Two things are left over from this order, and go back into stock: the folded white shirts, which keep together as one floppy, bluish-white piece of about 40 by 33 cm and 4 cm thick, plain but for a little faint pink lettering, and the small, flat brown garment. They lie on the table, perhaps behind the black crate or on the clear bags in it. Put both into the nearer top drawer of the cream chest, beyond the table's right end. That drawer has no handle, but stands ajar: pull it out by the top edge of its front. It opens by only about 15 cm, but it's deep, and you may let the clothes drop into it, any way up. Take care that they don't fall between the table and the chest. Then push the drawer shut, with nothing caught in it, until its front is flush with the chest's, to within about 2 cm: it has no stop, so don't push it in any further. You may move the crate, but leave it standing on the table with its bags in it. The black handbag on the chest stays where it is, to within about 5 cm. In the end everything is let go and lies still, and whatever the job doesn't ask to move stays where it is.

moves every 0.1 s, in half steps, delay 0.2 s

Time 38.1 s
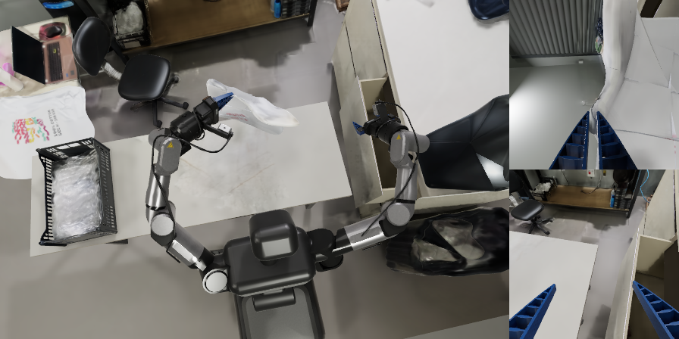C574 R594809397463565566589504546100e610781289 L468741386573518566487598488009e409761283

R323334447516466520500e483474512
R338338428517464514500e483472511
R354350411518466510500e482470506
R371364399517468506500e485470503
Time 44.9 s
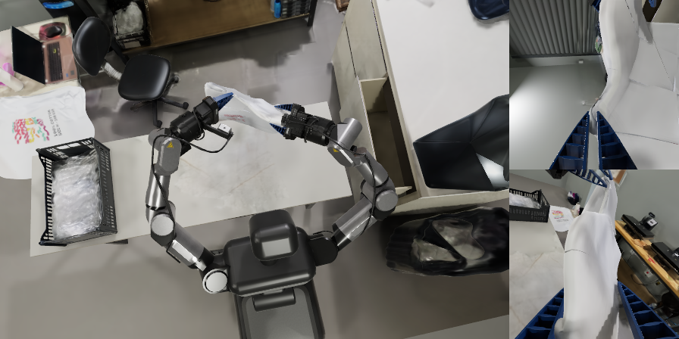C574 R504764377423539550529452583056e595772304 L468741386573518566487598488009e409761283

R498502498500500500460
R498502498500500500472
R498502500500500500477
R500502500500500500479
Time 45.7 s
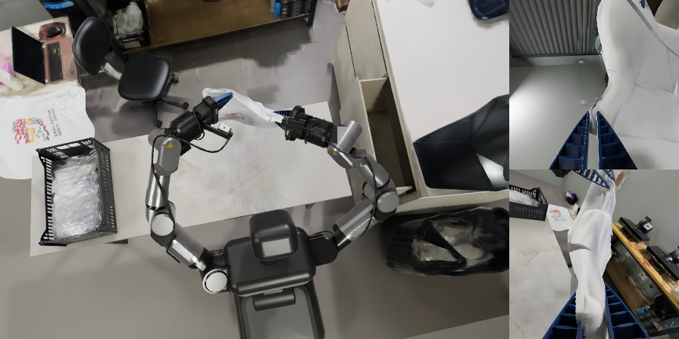C574 R504764376423539550528450582021e596773304 L468741387572518567487598488009e409761283

hold
hold
hold
hold
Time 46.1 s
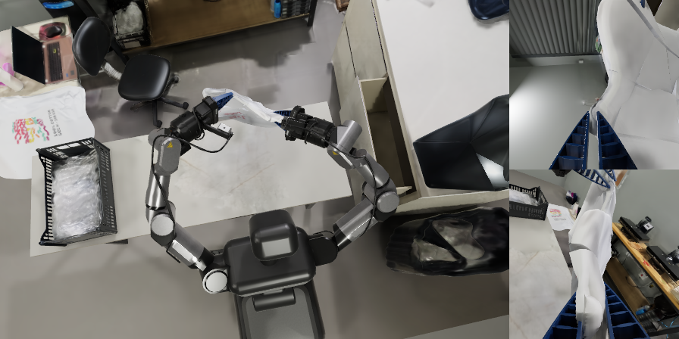C574 R504764376423539550527450582020e596773304 L468741387572518567487598488009e409761283

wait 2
L500500500500502500537
L500500500500502500537
R500494500 L497506503498498500527
R500486498 L495510505498498500508
R500486498 L495506503
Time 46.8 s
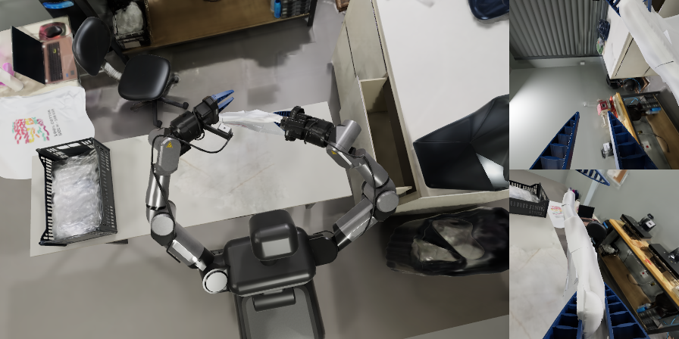C574 R504766377424541549527450583020e596773304 L469740386573517566488599488044e410761283

R500488500 L495504503
R500492500 L498504502
L478498481500500500519
L456492461500500500519
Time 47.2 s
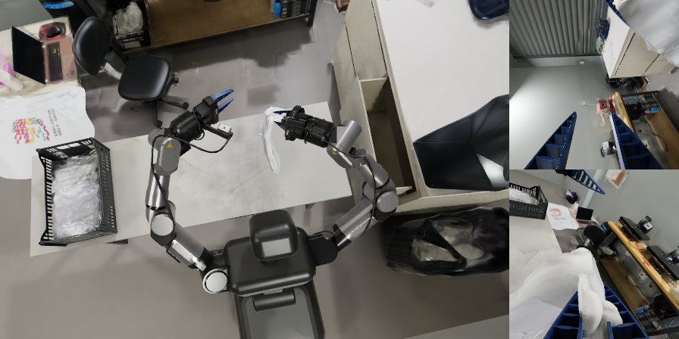C574 R504764377423540550527450582019e596773304 L468740386573517566487599489045e408761281

L446486457500498500529
L459490462500500500520
L470488469500502500511
L484488482
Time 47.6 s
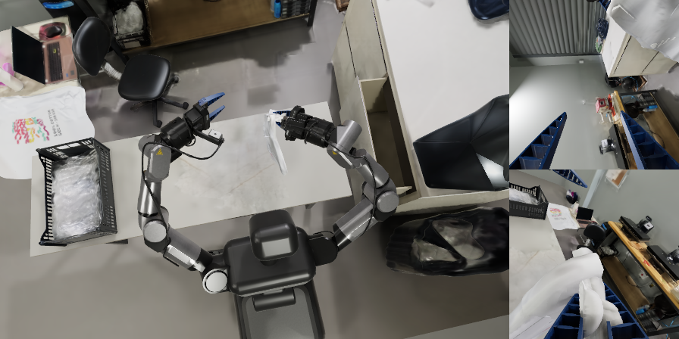C574 R504764376423540550527450582019e596773304 L459739379573518566487598488080e403762277

L487490485502500500520
L486490480502500500519
L484488480502500500511
L489490485
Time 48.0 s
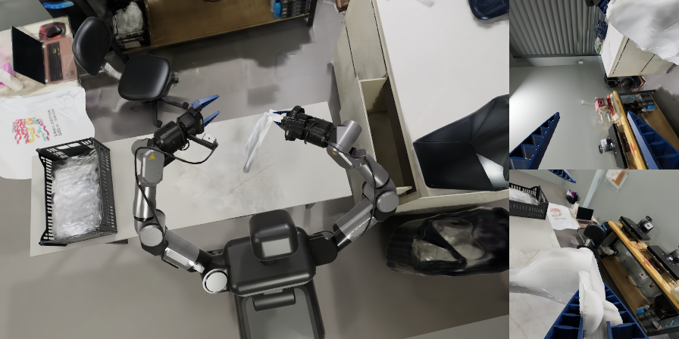C574 R504764376423540550527450582019e596773304 L455738376573518566487598488099e400762274

L493490486
L493492486
L493492486
L492492488
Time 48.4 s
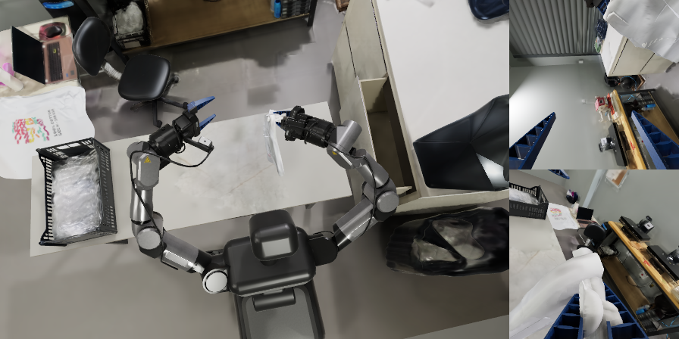C574 R504764376423540550527450582019e596773304 L453738373573518566487598488100e399762272

L494492488
L499492494
L503492495
L503492497
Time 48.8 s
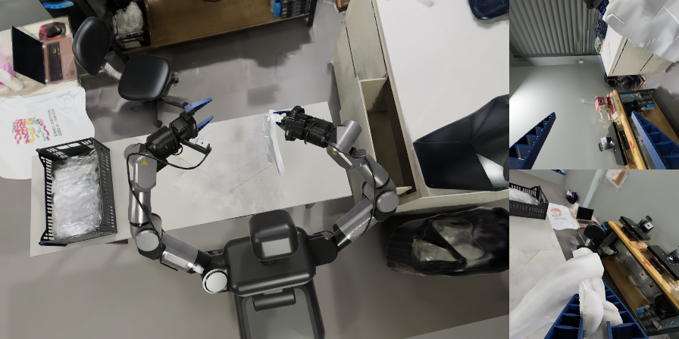C574 R504764376423540550527450582019e596773304 L451738372573518566487598488101e398762271

L503494497
L503494497
L505494497
L503494497
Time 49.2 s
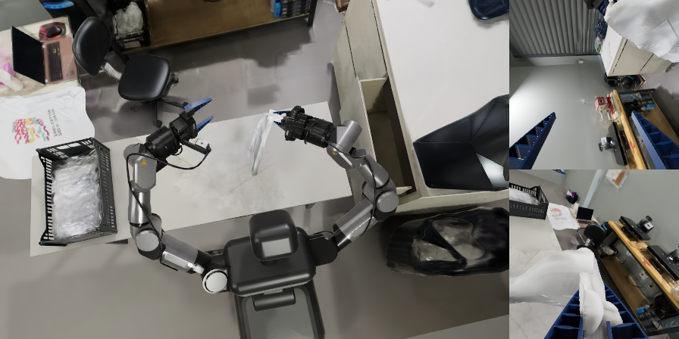C574 R504764376423540550527450582019e596773304 L451737372573518566487598488101e398762271

hold
hold
hold
hold
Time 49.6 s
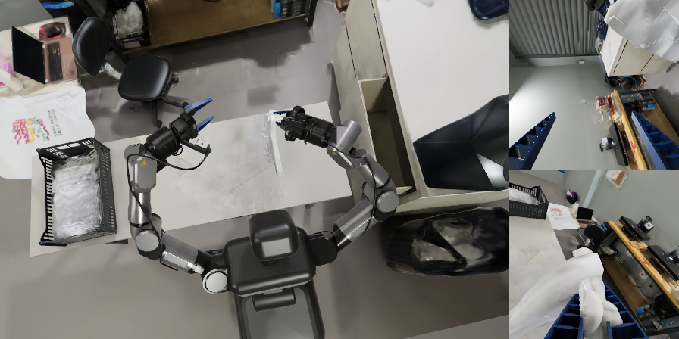C574 R504764376423540550527450582019e596773304 L452737372573518566487598488101e398762271

hold
hold
hold
hold
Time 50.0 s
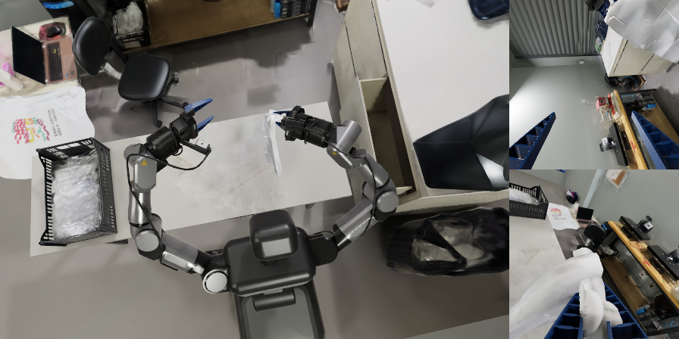C574 R504764376423540550527450582018e596773304 L452737371573518566487598488101e398762270

hold
hold
hold
hold
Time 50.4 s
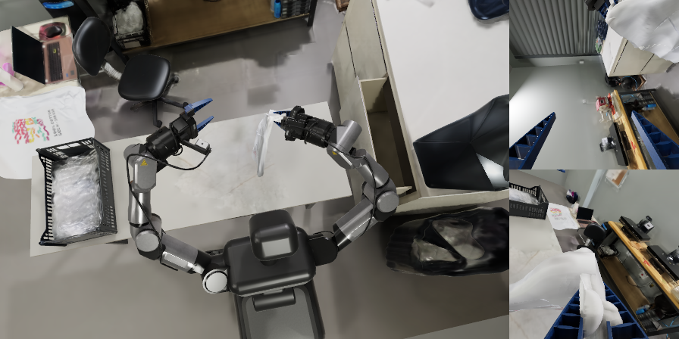C574 R504764376423540550527450582018e596773304 L452737371573518566487598488101e398762270

hold
hold
hold
hold
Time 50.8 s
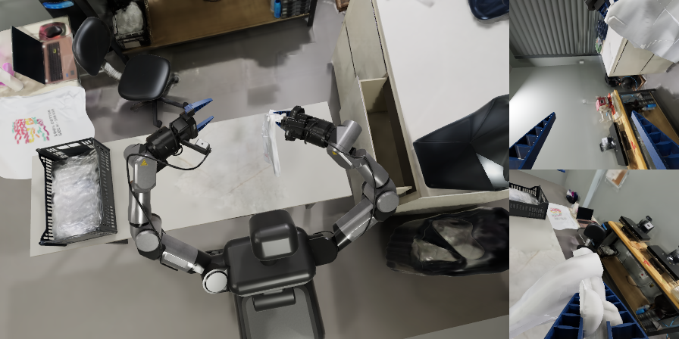C574 R504764376423540550527450582018e596773304 L452737371573518566487598488101e398762270

hold
hold
hold
hold
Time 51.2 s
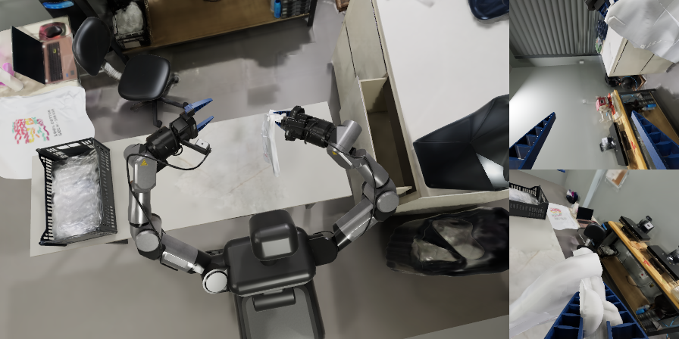C574 R504764376423540550527450582018e596773304 L452737371573518566487598488101e398762270

hold
hold
hold
hold
